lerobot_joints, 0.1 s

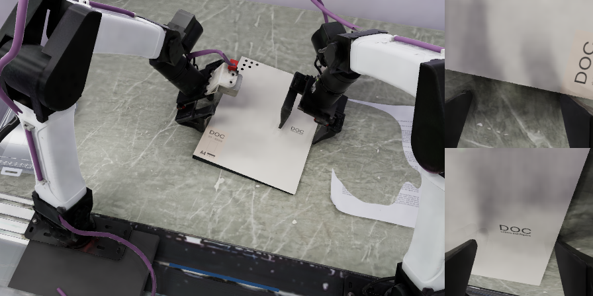R joints 26 123 87 -49 -11 35, 331 -85 25, 1 22 -97, -15 -96 -22, 81. L joints -17 111 66 -31 35 67, 336 132 18, 2 -60 -80, -100 -4 0, 90. Camera -111 -5 712, 46 10 -88, 22 -97 0
{"right_j1.pos": 26.0, "right_j2.pos": 123.1, "right_j3.pos": 87.5, "right_j4.pos": -48.7, "right_j5.pos": -11.1, "right_j6.pos": 35.3, "right_grip.pos": 90, "left_j1.pos": -16.6, "left_j2.pos": 111.2, "left_j3.pos": 65.6, "left_j4.pos": -30.7, "left_j5.pos": 34.5, "left_j6.pos": 67.0, "left_grip.pos": 99}

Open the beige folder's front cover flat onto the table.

{"right_j1.pos": 26.6, "right_j2.pos": 118.9, "right_j3.pos": 93.0, "right_j4.pos": -55.3, "right_j5.pos": -14.4, "right_j6.pos": 36.3, "right_grip.pos": 89, "left_j1.pos": -16.7, "left_j2.pos": 111.8, "left_j3.pos": 65.4, "left_j4.pos": -30.8, "left_j5.pos": 34.1, "left_j6.pos": 67.1, "left_grip.pos": 99}
